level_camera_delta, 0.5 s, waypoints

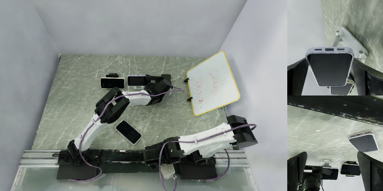R 113 876 243, -8 96 26, -94 1 -34, 87. L 72 878 645, -4 43 90, 1 90 -43, 76. Camera 965, 4 85 52, 100 -5 0

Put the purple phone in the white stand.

R500500500 L503526510502500499459
